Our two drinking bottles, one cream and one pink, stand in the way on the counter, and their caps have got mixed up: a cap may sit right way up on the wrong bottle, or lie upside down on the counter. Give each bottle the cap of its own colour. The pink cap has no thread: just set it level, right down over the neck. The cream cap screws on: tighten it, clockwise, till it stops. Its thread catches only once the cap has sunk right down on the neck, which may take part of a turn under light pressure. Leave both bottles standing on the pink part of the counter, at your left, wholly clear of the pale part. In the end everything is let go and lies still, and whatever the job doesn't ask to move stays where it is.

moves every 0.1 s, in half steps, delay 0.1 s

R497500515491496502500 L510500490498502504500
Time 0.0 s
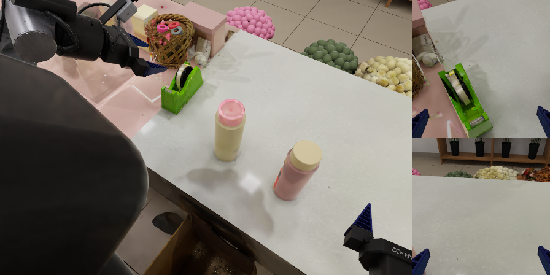C556 R582620291543526587590498456104e522632186 L468622393570556544553501415103e381626341

R493500531481492502500 L521500481496506508500
R491496547473488501500 L533498471497508512500
R488498555467486503500 L538498468496510514500
R486496557465484504500 L541496465496512514500e513446546
R483496556465484504500 L543498464494510515500e513436549
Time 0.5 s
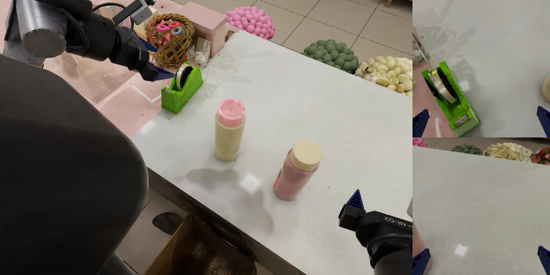C556 R579621302532548581594492467104e540621196 L476622386567565537547502412103e386619348

R482498552464484506500 L542500462495510517500
R478496550464484506500 L543498461495512517500
R479496547465486504500 L544496463495512517500e539438540
R475496545465484504500 L543496464494510518500e537430537
R471496541462484504500 L541498465495510517500
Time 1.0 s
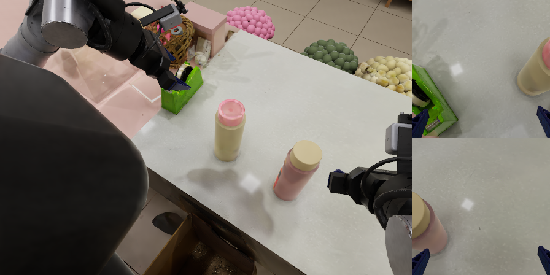C556 R573622313519574565598489484104e555602217 L486622376560576527538503407103e395605358

R468496540464486506500 L543498464495510517500
R464496538465486504500e505422590 L543498461492512516500e559450520
R463498534465484504500e495420585 L543498461494512515500e554444516
R467496526464486503500 L541496468495508517500
R460498526464486506500 L544498463495510517500
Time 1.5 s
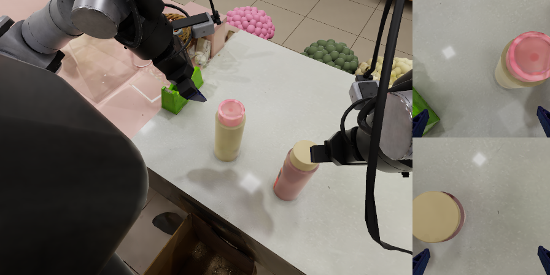C556 R564622321508592539600491502104e556585240 L497622366550585517528503404103e408593363

R460496524467486506500 L541496465494510515500
R465496517471490505500e468442566 L532498470494508512500e543454499
R471498512478494504500e470444546 L527498476497506510500e526450500
R489496506487498500500 L512498493499502506500
R489498506490496500500 L511500491498502504500
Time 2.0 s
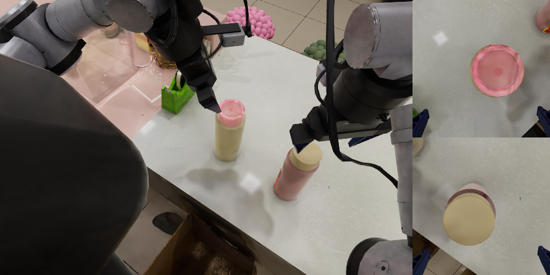C556 R556621325502598518599496512104e549574258 L504621359542590511522502402103e421585363

R485500504488494501500 L514500489499504506500
R484500505488496501500e479470522 L514500486499504506500e512464499
R490498503491498502500e482470516 L511500491498502504500e503460500
R495496504494498499500 L507498499500500503500
R491500505493498501500 L508500494498502504500
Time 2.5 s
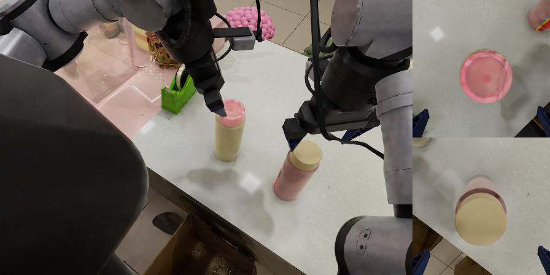C556 R553621326500600510599498516104e544568263 L507621357539592509520501402103e424580362

R488500504493498501500 L508500491
R491498505493498501500e478476517 L509500493498502504500e508474497
R496498501e485472510 L506500495e500470497
R503498500 L501498504
R504498499
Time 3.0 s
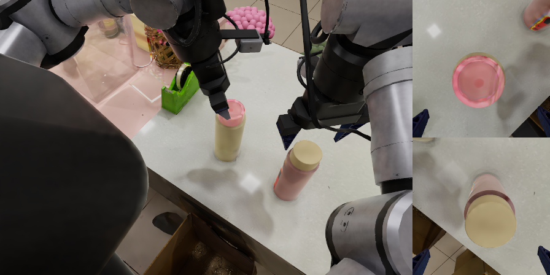C556 R550621327499600505598500518104e541565266 L509621355537593507518500402103e425576362

hold
hold
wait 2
R504514502 L507512502
R507530505 L512524506
R507546502 L517538505
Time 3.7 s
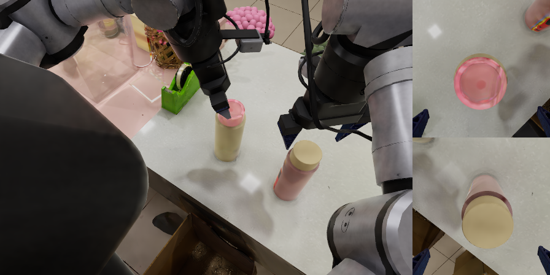C556 R551623327499600506598500518104e541566266 L510623356537592507518500402103e426577362

R504546502 L517540505
R503540500e503502498 L514538504
R502524499e500492497 L507522502
R508516497 L506518501e500498500
R503518500 L507518499e502498499
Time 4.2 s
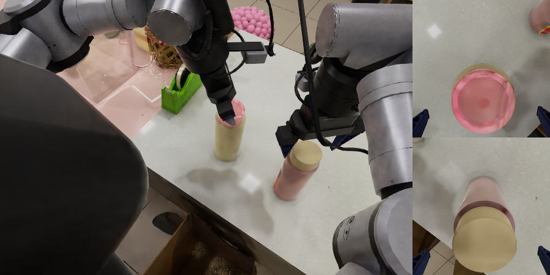C556 R552631328499600506598500518104e542568265 L513630356537593507518500402103e427580361

R500520500 L504518502
R500518497 L505514503
R499516498 L506514501
R502516499e497492500 L504514499
R502516499e497490500 L504514499
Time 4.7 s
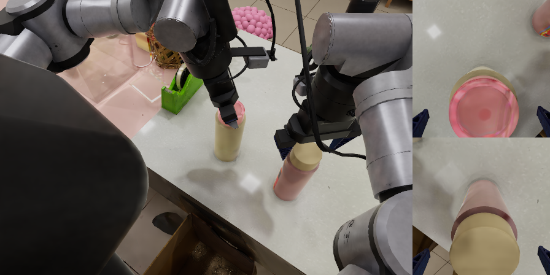C556 R551635328498600505598501518104e542569265 L515633357537592507518500402103e428580361

R506510498 L503514500
R502508499 L503510500
R500504500 L502506499
R500504497 L502504499
R500504497
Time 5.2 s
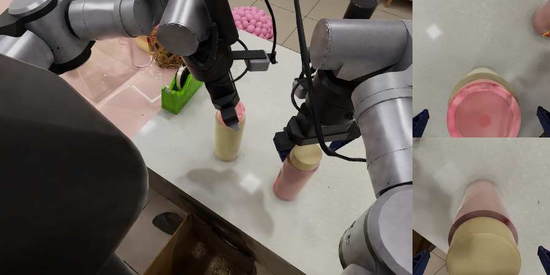C556 R552636328499600505598500518104e542568265 L515635357537593507518500402103e428581361

R500504497
R500504497
hold
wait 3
R502500499500500500460 L499502498500500500460
R502502499500500500460 L497504500500500500460
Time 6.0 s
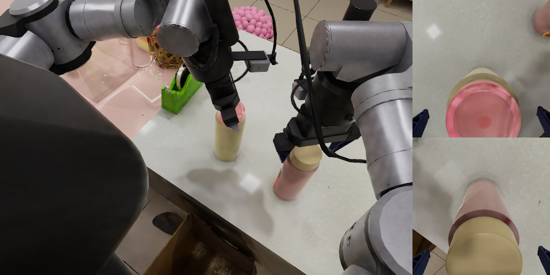C556 R552637328499600505598500518091e542568265 L515635357537593507518500402090e428581361

R500502500500500500460 L497504500500500500460
R500502500500500500460 L498502501500500500460
R500500500500500500460 L498500501500500500460
R500500500500500500460 L498500501500500500460
R500476500500500500460 L500476500500500500460
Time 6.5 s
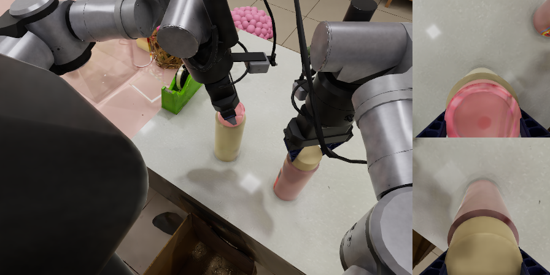C556 R552637328499600505598500518061e543567264 L515636357537593507518500402063e429581361

R500454497e487466503 L500452500
R505438481500508500490e502454480 L521440481
R517436456500516497490 L537446463
R517454441500518500490 L543468454502500499490
R513470439500516500490 L538486460
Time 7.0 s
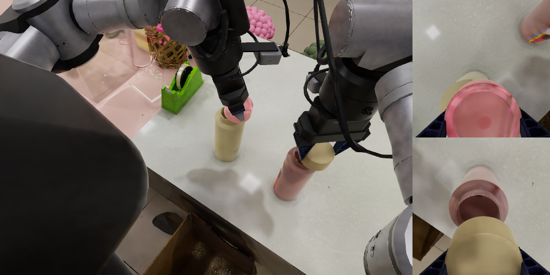C556 R555625320500600505600500508061e545560257 L521625351537592507518500402063e435577358

R513480436500516500490 L534496463500498500490
R511480436500516500490 L534494463
R512480435501518502490 L536496464
R512480435501518502490 L536496462501498502490
R514480433500518500490 L534496463
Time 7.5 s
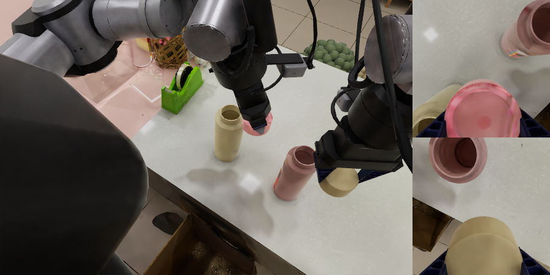C556 R559620303501600505600500491061e552556241 L529625341537593508519500402063e445575353

R512480435500518500490e506478437 L534494463
R513480436500518500490e503478436 L536496464
R516478436500518500490 L537496463500498500490
R513480442500518500490 L532498467e529484472
R510484451500516500490 L527496473e523484477
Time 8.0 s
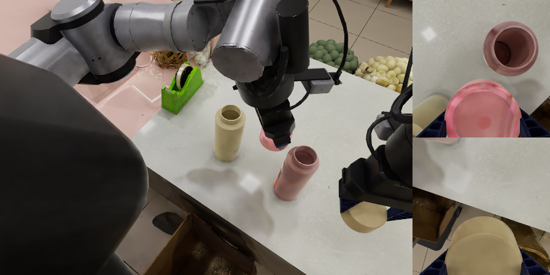C556 R563615287502600505596500473061e553553226 L538625332536593508520500402063e454574346

R506486459500510500490 L521496478
R503492478 L514498486
R502492483500504500490 L511498489502498499490
R504492482500506500490 L511496489
R504490479500506500490 L512496486
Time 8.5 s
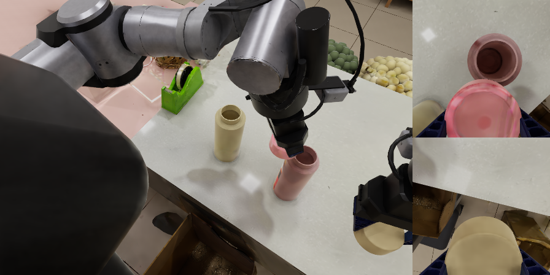C556 R565614280502600504594499467061e553552219 L542625328536593509521501402063e458572342

R502492483500504500490 L511498491
R501494489503504500490 L509498493
R501494489 L508496494
R500494490500502500490 L508496494
R501494492500504500490 L507498492
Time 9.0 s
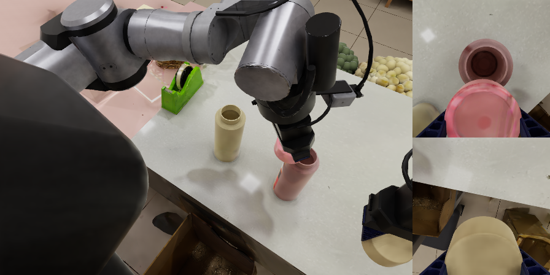C556 R566613276502600504593500464061e553552215 L544625326536593509521501402063e460572340

R501494492 L507498492
R501494494 L505496496
R499496498 L503496498
R497496500
hold
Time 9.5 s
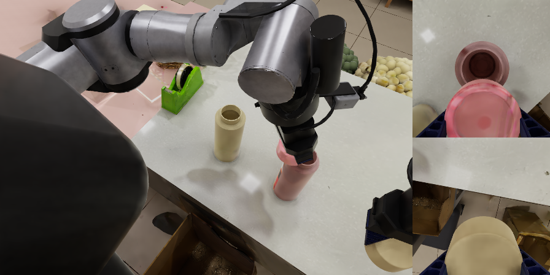C556 R566612275502600505593500462061e553552214 L545624325537593509521501402063e462572338

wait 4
L519510505
L539520510
L543526512
L538522513
L527516509
L512514506
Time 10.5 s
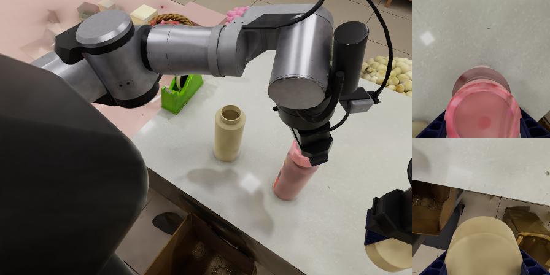C556 R566612275502600505593500462061e553551214 L554629327537593509521501402063e466574332

L502518503
L498522501
L498522501
L500516500
L500514500
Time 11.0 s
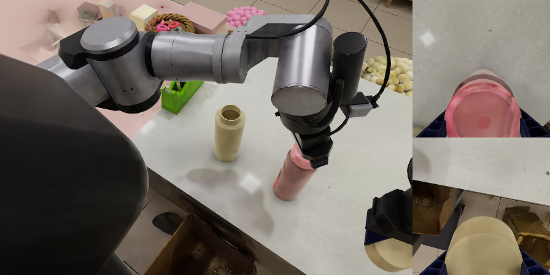C556 R566612275502600505593500462061e553551214 L554633328537593509521501402063e467576332

L499514498
L497516500
L497514500
L498510501
L498506501
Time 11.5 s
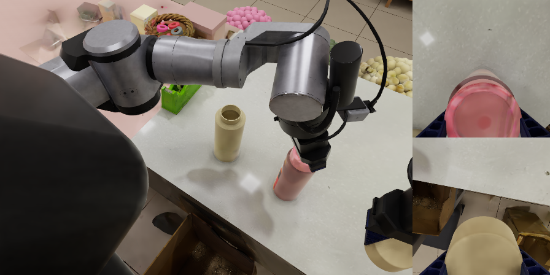C556 R566612275502600505593500462061e553551214 L555636327537592509521501402063e467577332

L497506502
L497506502
L497506502
L497506502
L497506502
L497506502
L497506502
L497506502
L497506502
L497506502
L497506502
L497506502
R485504494500498500490 L497506502498498501540
R469508489500494500490 L497504502498498501540
R452510484500490500490 L498504501498500501535
R443512479500488500490 L499500498500500500515
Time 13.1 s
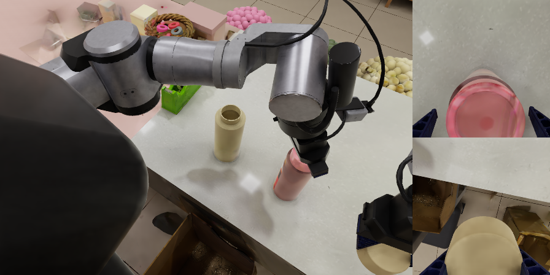C556 R560613273502600505594500465061e552551211 L554637328537593509522501402100e466577333

R437514478500486500490 L492478496
R436514479500486500490 L483458495
R434514483500486500490 L468456495502498493500
R435514488500484500490 L454468490506496488500
R434514496500484500490 L449506490509496485500
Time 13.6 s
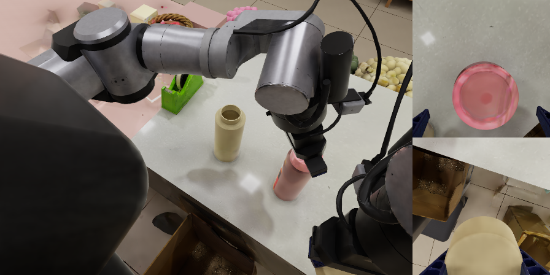C556 R543616268501600505597500477061e551551207 L548629327540591512525501403102e462576339

R434514503500484500490 L453536489509496485500
R436514515499480498490e509504534 L451554490509496485500
R436514522500480497490e511506547 L454552490508496484500
R441516531500480500490 L453552489508496484500
R445514540500482500490 L454552490508494484500
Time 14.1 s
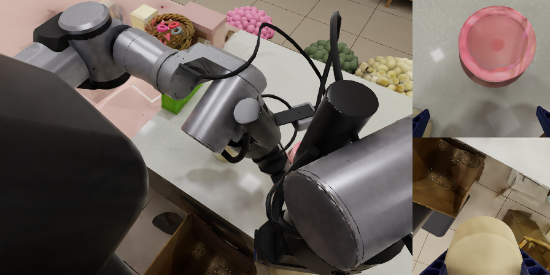C556 R527620272501600505600500492061e552551215 L537640326552582522532505405102e450582350

R456512550500484500490 L454552490509494485500
R462508558500484500490 L451550493509494485500
R468506563500486500490 L448548498509492483500
R474506564500486500490 L446548502511492481500
R479506567501488502490e493516572 L444546506511492479500
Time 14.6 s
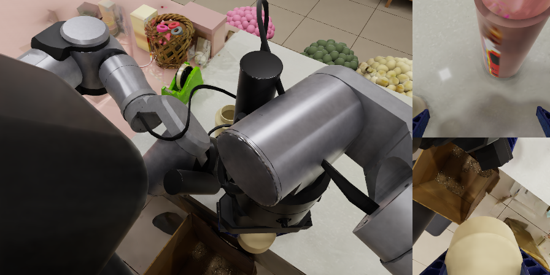C556 R517622286500600504600499506061e551551233 L526651326564569534541507409102e443592354

R482504568501488502490e490520571 L443544512513490477500
R485504568500490500490 L441540519513488477500
R486504570500490500490 L440534521513486475500
R492504570500490500490 L441526529513486475500
R494504571500492500490 L443524532513486475500
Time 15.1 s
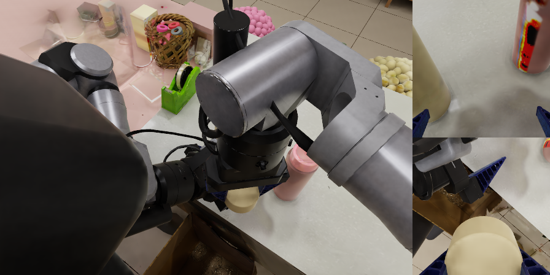C556 R513623303499600505599500517061e547554249 L512658332574547549553506415102e433607354

R497502571500494500490 L447516539515486473500e434568491
R499502570500494500490 L448512544516486475500e423568489
R500502571500494500490 L446510550513482475500
R500502571500492500490 L451504551515482473500
R502502564500494500490 L470504533510490487500e447532488
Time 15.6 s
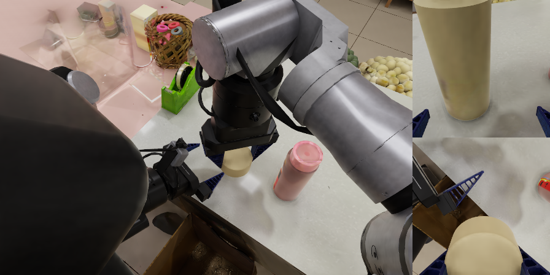C556 R512623320499600505597500525061e540556263 L501658342575519564565500424102e421619352

R504502553500496500490 L489506511e451526490
R503500543 L497500505
R503500526
R503502520499498498490 Le473516491
R503502523 Le465520487
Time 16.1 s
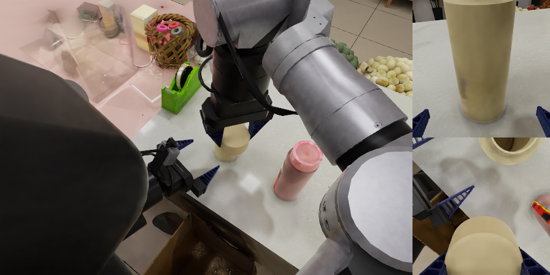C556 R512623330498600505596500528061e533558270 L499659344575517565565501424102e414623350

R503502523 L497504502
R505502519502500499490
R504502515
R501502514 Le466520483
R501502514500498500490 Le462522481
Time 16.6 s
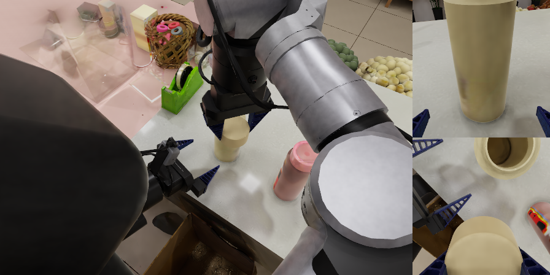C556 R512623334499600505596500529061e530558273 L500659344575517564565501424102e410625349

R501502512 L495504504
R503502510
R503502508
R504502505 Le477512487
Le477512487
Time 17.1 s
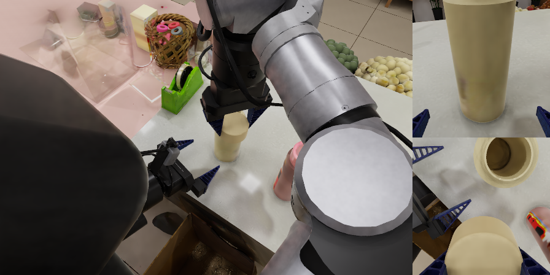C556 R512623336498600505595500530061e528559275 L499659344574517565565501424102e407628347

hold
hold
hold
hold
hold
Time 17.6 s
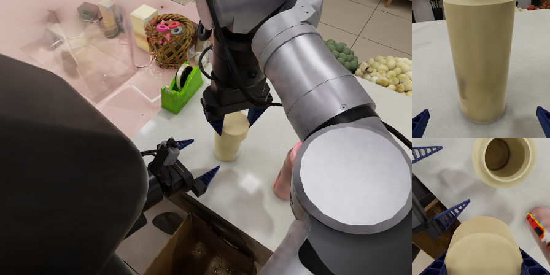C556 R512623336498600505595500530061e527559275 L499659344574517565566501425102e405629346

L510504510
L522508518
L535508531
L543510535
L543508535e511500501
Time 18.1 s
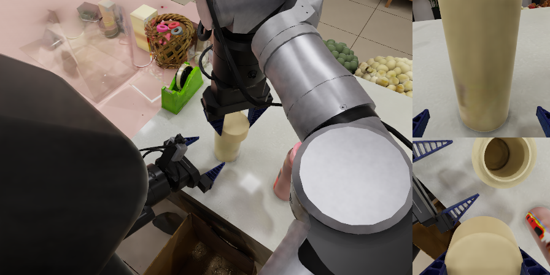C556 R512623336499600505595500530061e527559275 L505662350574518565566501425102e407628347

L536506530e509502498
L527506525
L517504512
L515500509
L516502508
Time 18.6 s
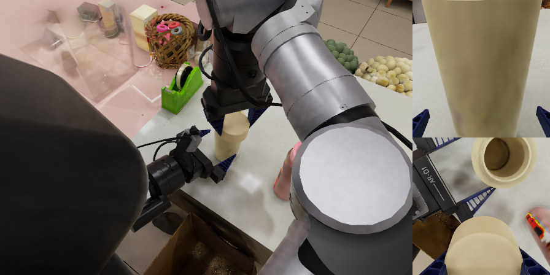C556 R512623336499600505595500530061e527559275 L511663355574518565566502425102e409628347

L517500509
L513502507
L512502506
L512500506
L512500506
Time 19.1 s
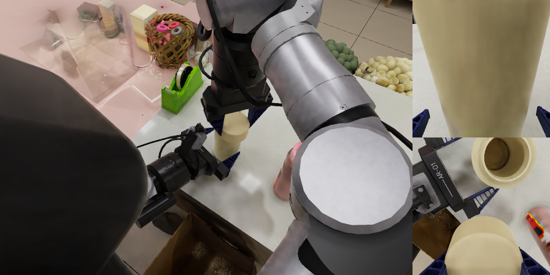C556 R512623336499600505595500530061e527559275 L514664357574517565566502425102e411627347

L512500506
L510500503
L506498501
hold
hold
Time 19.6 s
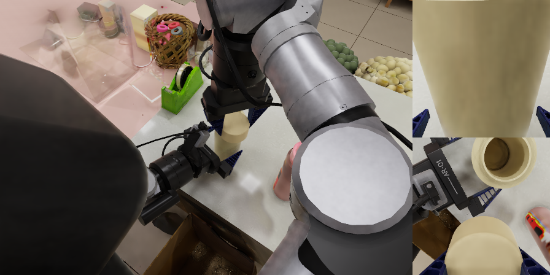C556 R512623336499600505595500530061e527559275 L515664359574517565566502425102e412627347

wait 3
L502500496499500498460
L502500493499500498460
L502500496500500500460
L499502498500500500460
L499502498500500500460
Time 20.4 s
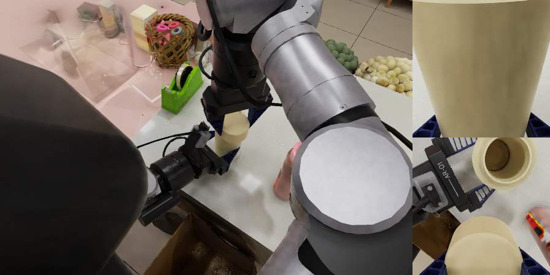C556 R512623336499600505595500530061e527559275 L516664358574517565566501425073e412627347

L500500500500500500460
L498490497
L498482494
L496480478
L494484464
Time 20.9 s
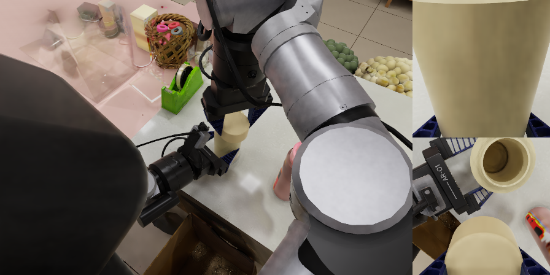C556 R512623336499600505595500530061e527559275 L515662356574518565566501425072e412628347

L495492451
L495496455
L497496470
L497498477
L497502480
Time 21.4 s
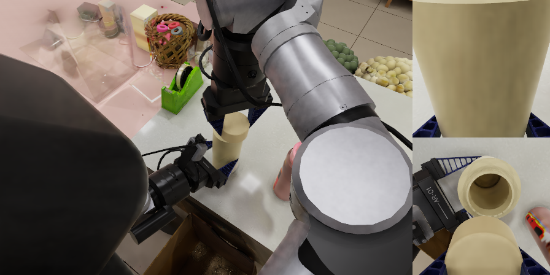C556 R512623336499600505595500530061e527559275 L513661347574518565566501425072e414631343

L498502478
L498500484
L498500491e493512488
L499502496e491512489
L499506498
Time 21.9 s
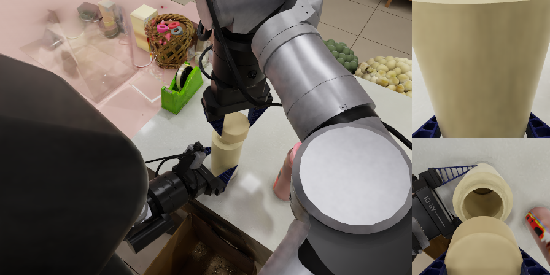C556 R512623336499600505595500530061e527559275 L513663343574518565566501425072e414633341

L502506499
L502508499
L502504499
hold
hold
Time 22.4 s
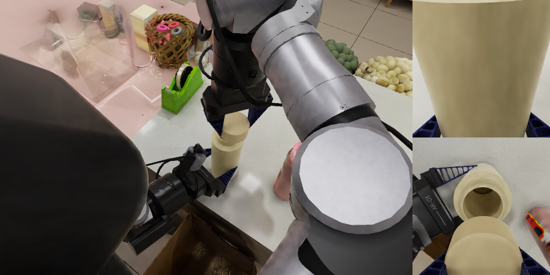C556 R512623336499600505595500530061e527559276 L513664343574517565566501425072e413634340

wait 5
R496512511
R493524523
R492532529
R497532528
R498520517
